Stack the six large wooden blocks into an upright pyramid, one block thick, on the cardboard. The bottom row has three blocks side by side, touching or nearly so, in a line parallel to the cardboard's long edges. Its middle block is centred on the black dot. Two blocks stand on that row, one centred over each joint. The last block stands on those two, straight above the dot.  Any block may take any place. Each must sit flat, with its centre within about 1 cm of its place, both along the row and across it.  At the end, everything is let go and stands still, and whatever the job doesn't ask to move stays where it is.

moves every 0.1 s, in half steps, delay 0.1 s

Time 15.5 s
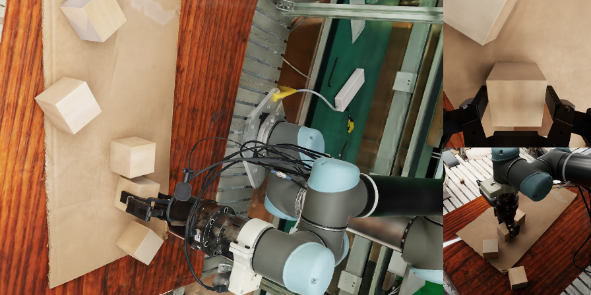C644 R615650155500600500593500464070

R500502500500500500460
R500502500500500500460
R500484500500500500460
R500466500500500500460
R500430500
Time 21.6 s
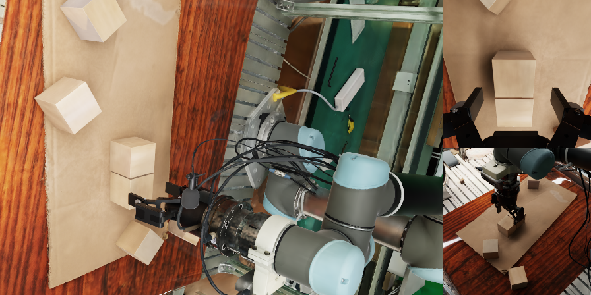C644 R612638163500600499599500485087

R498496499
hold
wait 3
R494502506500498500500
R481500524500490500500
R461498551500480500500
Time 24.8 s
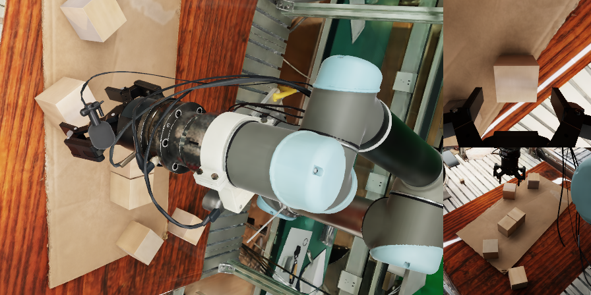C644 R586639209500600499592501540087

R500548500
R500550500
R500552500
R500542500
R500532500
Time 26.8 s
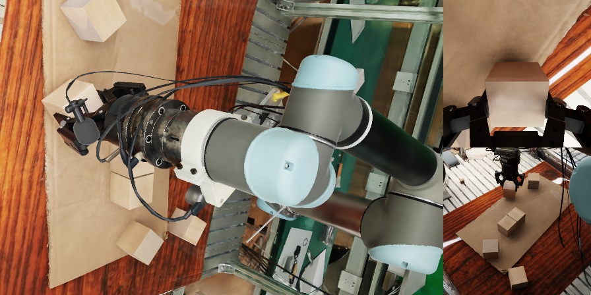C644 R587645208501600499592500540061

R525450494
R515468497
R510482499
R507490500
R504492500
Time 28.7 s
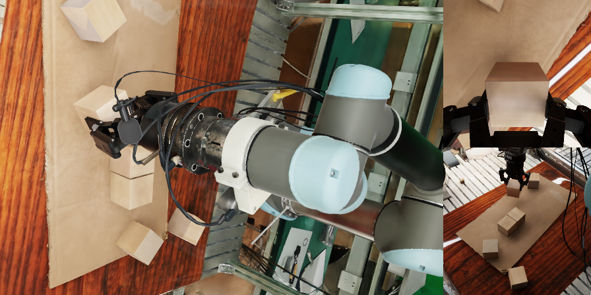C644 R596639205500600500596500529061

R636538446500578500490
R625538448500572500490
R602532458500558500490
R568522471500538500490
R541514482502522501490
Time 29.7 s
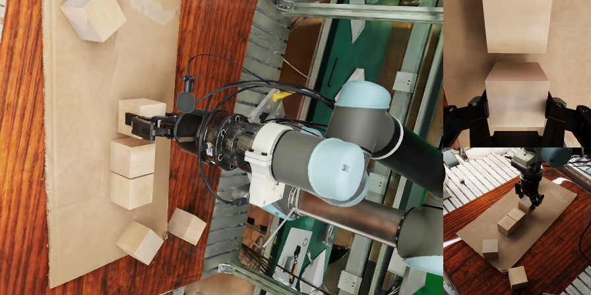C644 R618645196500600500599500485061

hold
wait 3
R496506491
R495512481
R494520471
R495524465
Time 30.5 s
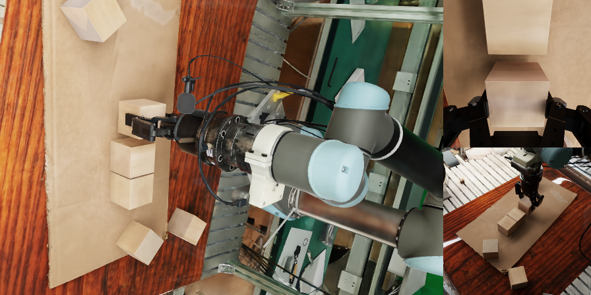C644 R618645195500600500599501485061

R497526470
R497524477
R499520486
R500516493
R500512496498500499526
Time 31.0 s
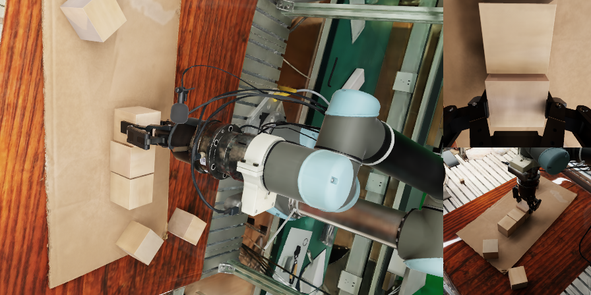C644 R618648192499600501599501485061

R499510497498500499526
R499508497498500499526
R499506497498500499526
R501470498500500500526
R500436500500500500511
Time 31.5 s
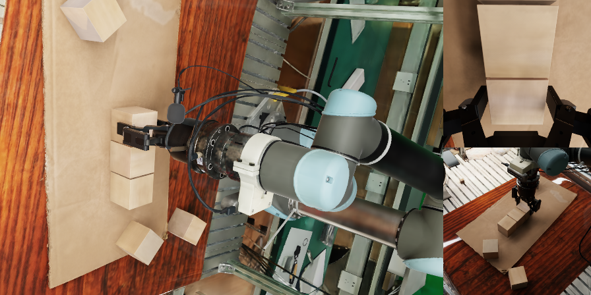C644 R618649191500600500599500485081

R498420508
R494414518
R494434518
R495454516
R498472511
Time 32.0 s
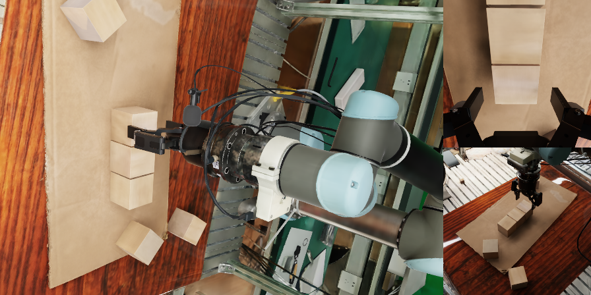C644 R617641192500600500599500485087

R499484506
R500490504
R501492503
R501494503
R499496502
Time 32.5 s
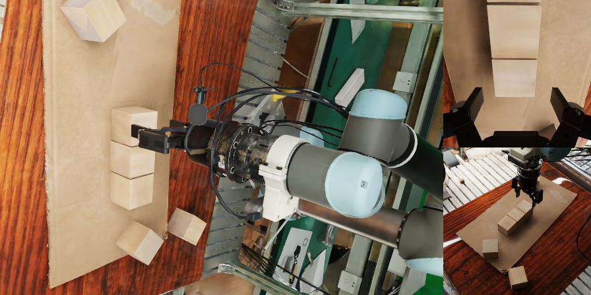C644 R617638193500600500599500485087

hold
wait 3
R497500505500498500500
R489498523500490500500
R476496549500478500500
R464498581500466500500
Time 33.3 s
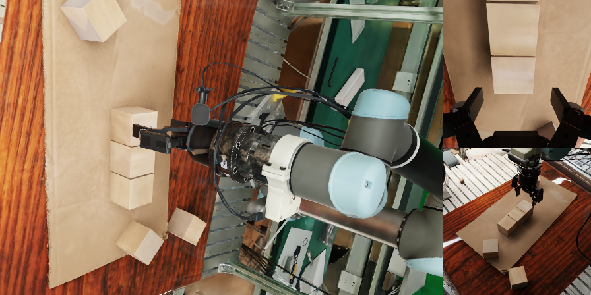C644 R616637194499600500599501486087

R453498612498452499500
R446500640498442499500
R442502661498434499500
R444506674500430500500
R449510677500430500500
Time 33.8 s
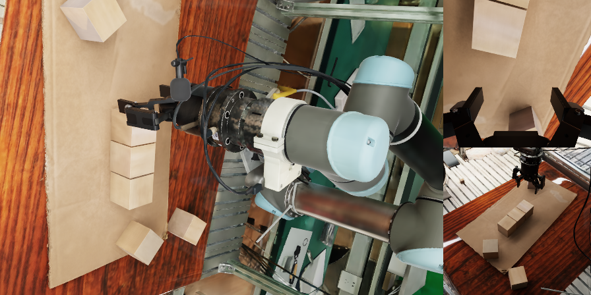C644 R609636211499600500599501511087

R457514672500432500500
R467516659500438500500
R476518635498446499500
R484516602498460499500
R491512567498474499500
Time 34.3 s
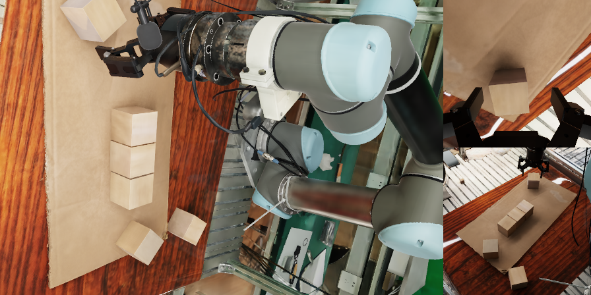C644 R603637236499600500590501543087

R496510539500484500500
R498508520500492500500
R499506509
R500506504
R501504503
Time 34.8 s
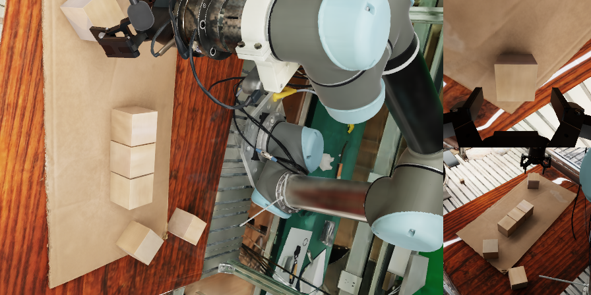C644 R602638242499600500586501551087

R499504502
hold
hold
hold
hold
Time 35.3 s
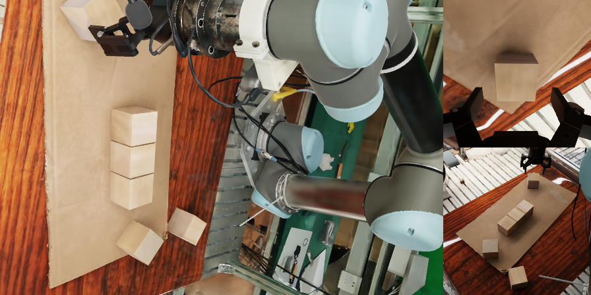C644 R602639242499600499586501551087

hold
R501512498
R501524498
R501536498
R501544498
R501548498
R501550498
R501552498
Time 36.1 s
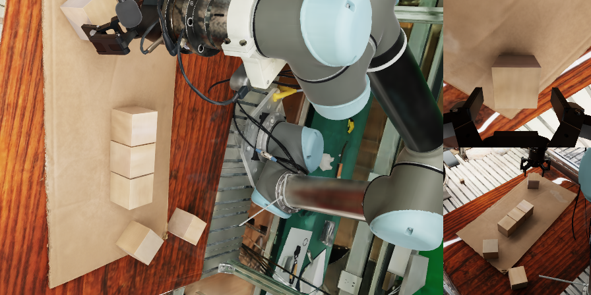C644 R602643243499600500586501551087

R501540498
R501532498
R501524498
R501516498499500497487
R501510498499500497487
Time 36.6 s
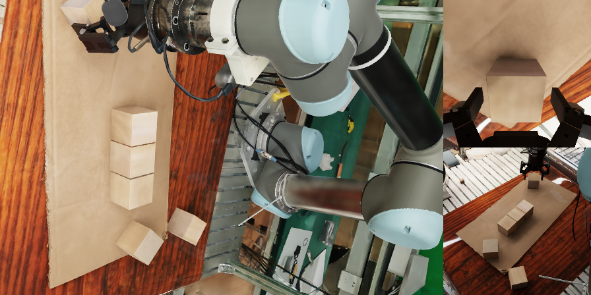C644 R602649243499600500586501551087

R501508498500500500460
R501504498500500500460
R499502497500498500460
R501502498500498500460
R501500498500498500460
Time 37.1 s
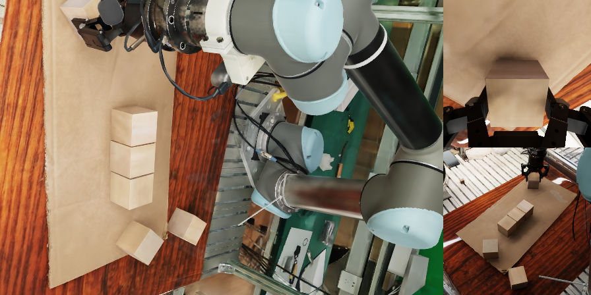C644 R602650243500600500586500551063

R501498498500500500460
R501480498500500500460
R501462498500500500460
R504428481
R506396466
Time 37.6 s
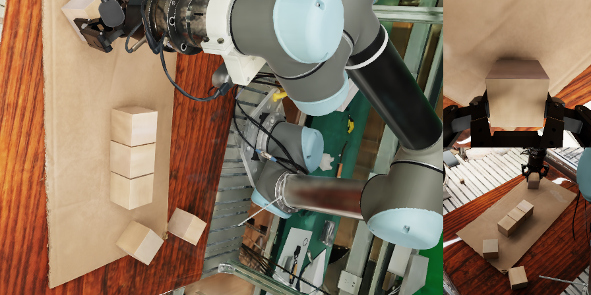C644 R603649242500600499586500552059

R507402460
R509416461
R506442471
R504464481
R501478491
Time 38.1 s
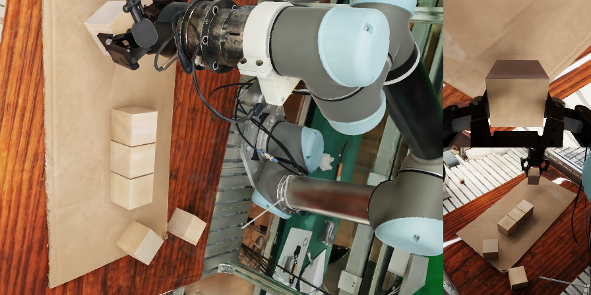C644 R604637237500600499585500552059

R500486496
R500490500
R500492500
R499494502
R499496502
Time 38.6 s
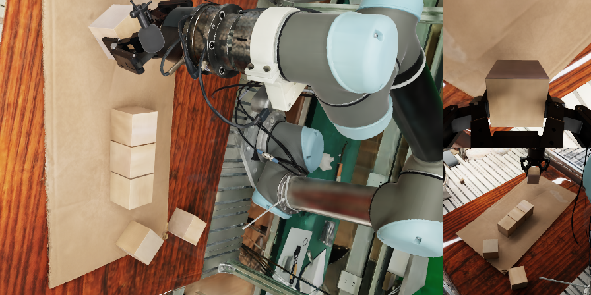C644 R604636236500600499585500552059

hold
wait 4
R501500494500502500490
R502498478500508500490
R504494454500516500490
R505490424500526500490
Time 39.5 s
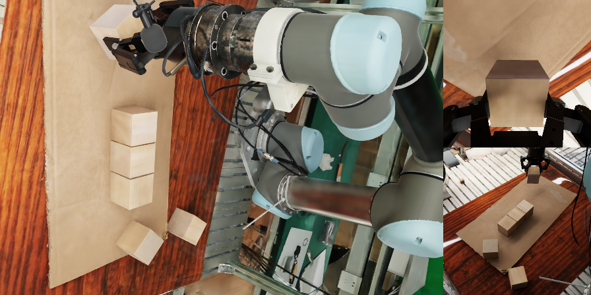C644 R604635236500600500586500551059

R511484395500536500490
R516482370500546500490
R523482351500554500490
R530482339500560500490
R537484331500562500490
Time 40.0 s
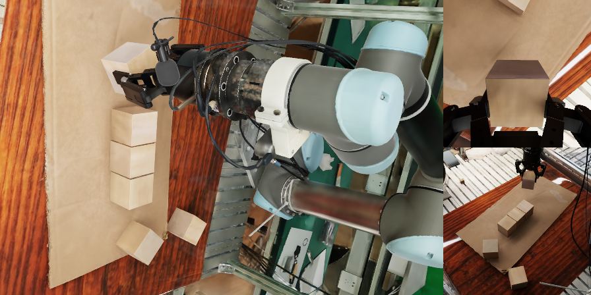C644 R605632220500600500594500533059

R544488331500562500490
R549490338500562500490
R550494351500558500490
R549498369500552500490
R543500391500542500490
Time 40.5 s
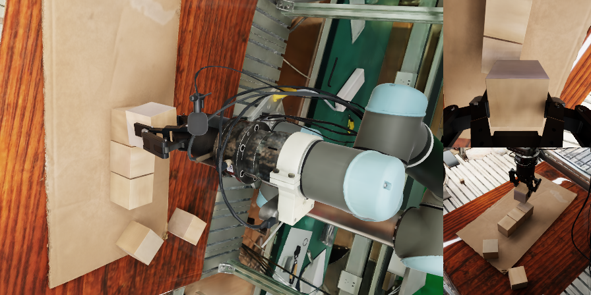C644 R611630196500600500600500501059

R533502420500530500490
R523502449500520500490
R514502469500512500490
R507502483
R503502490
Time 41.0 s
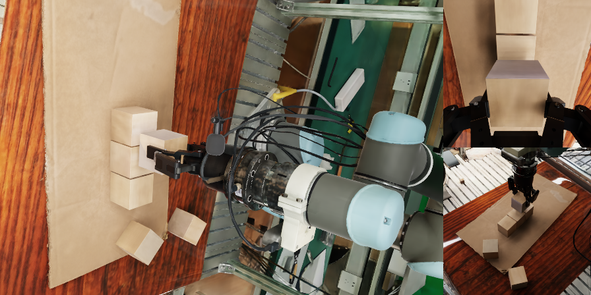C644 R616630185499600500599501486059

R503502495
R502502497
hold
hold
hold
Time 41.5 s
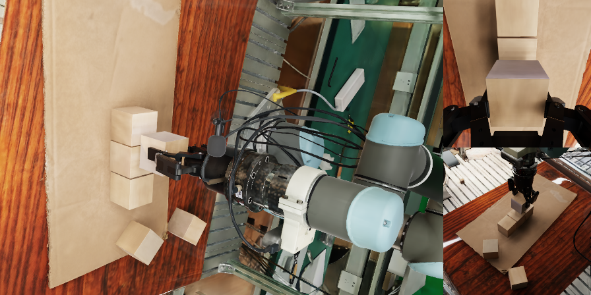C644 R616630184499600500599501485059

hold
R500512504
R500522507
R500526507
R501528505
R500524504
R501518503
R501512503498500499528
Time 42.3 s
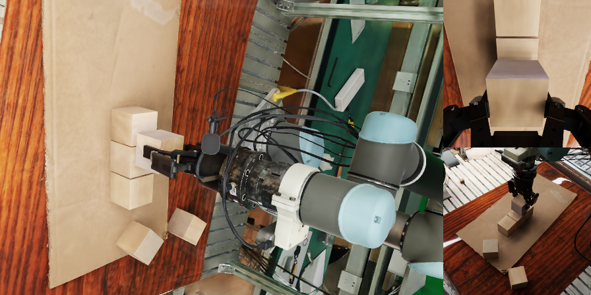C644 R616633184499600500599501485059

R501508503498500499528
R501506503498500499528
R501504503498500499528
R501470503500500500528
R502436501500500500513
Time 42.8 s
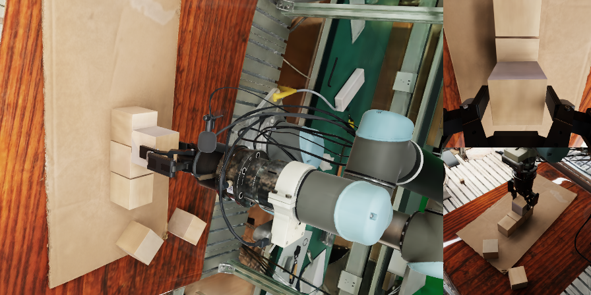C644 R617634184499600500599501485081

R504418493
R508410486
R509422480
R511436477
R508456479
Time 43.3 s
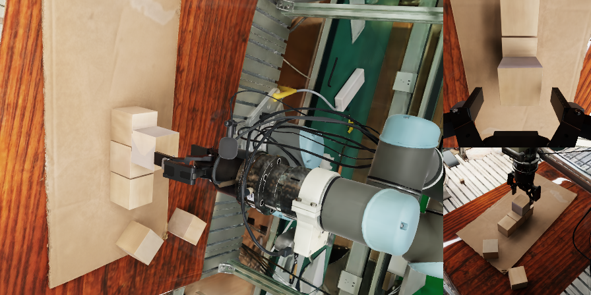C644 R617624183500600499599500485087

R506472485
R503482490
R501488494
R499492497
R499494497
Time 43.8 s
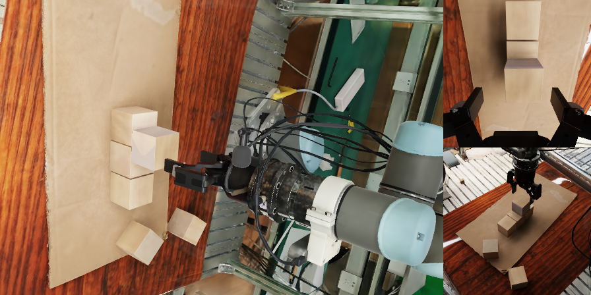C644 R618621181500600499599500485087

R498494499
R498496499
hold
hold
hold
